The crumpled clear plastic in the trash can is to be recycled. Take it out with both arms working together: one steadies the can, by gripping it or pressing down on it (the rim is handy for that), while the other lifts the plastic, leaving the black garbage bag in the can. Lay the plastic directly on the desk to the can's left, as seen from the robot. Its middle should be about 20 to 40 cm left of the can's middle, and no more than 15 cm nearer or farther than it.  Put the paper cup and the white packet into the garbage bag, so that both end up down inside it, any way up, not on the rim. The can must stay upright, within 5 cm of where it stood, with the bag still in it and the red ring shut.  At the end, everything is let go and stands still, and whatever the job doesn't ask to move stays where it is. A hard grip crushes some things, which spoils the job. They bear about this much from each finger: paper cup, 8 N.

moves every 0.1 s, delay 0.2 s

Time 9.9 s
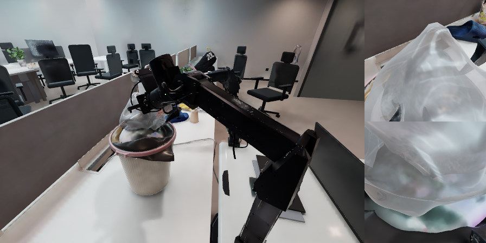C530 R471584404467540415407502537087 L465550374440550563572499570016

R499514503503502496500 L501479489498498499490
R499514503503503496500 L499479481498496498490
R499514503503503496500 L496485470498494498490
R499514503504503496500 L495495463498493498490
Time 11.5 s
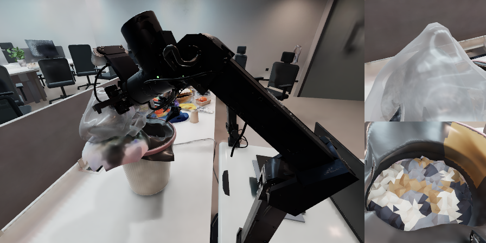C530 R471583404467545417408503538087 L459537335427551545551499586016

R506480515499506500500 L495512471500495501490
R510480520499507501500 L496519473500496501490
R511479521498507502500 L495521475500496501490
R513486523499509502500 L495522477500497502490
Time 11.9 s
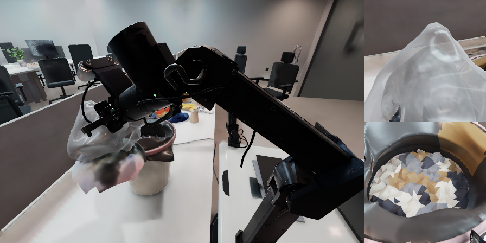C530 R473581410463549421411507546087 L457543322424552538544498590016

R514492526499510501500 L496525479500497502490
R514494529499511502500 L496526479500497502490
R508491518498507503500 L497515488
R507493518499507504500 L497516489501499502490
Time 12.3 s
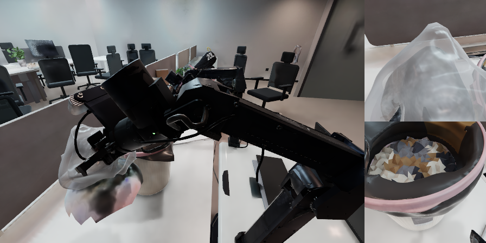C530 R479582421454552428420510559087 L456554312421552533538498592016

R510497522499509503500 L497524487501498502490
R513500529500511502500 L497531484
R512500529500511503500 L497532488500499501490
R512501529500511503500 L498532492
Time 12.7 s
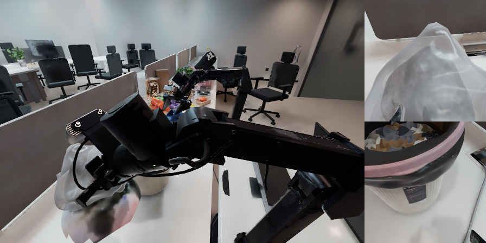C530 R485586430447555435429512569087 L455564307420552531535498594016

R512501529500512503500 L498533495500500502490
R511500529501512503500 L498533497
R511500529501511503500 L499533498
R511501529501511503500 L499533499
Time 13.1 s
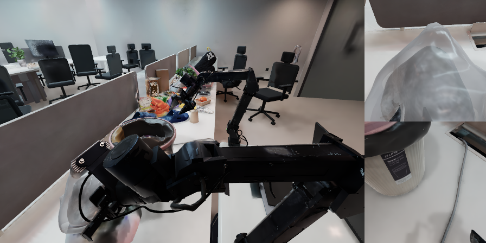C530 R491591442439558447443514581087 L454579304420552530534497594016

R506497518500506504500 L499520500
R506497517501506504500 L499520500
R509499522501508503500 L499527499
R511501529502511503500 L500536499
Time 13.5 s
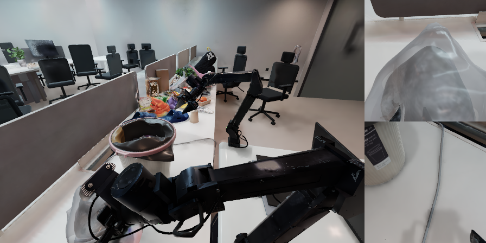C530 R496595451434561456454514588087 L454589303420551530534498594016

R506497519501506503500 L499522500
R506498519502506503500 L498518500
R509501524502509503500 L498523500
R511504530502511502500 L500530500
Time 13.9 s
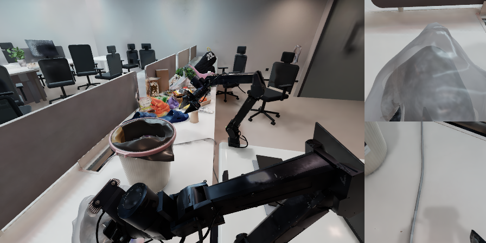C530 R501599460431563465467515593087 L454600303419551530534498594016

R510503531503511502500 L500524500
R510503531503511503500 L499517500
R510503531504510503500 L499515500
R510502532504510503500 L499512501
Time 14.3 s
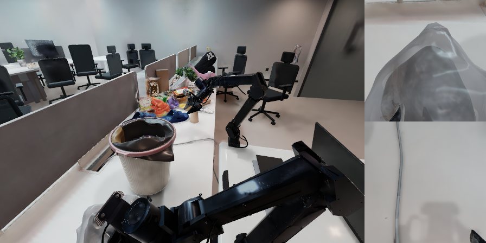C530 R508605471429567479485515598087 L455611302420551530534498594016

R510502533504511502500 L499509501
R510503533504511502500 L500507501
R510504534505511502500 L501504501
R510504535505511502500 L501502501
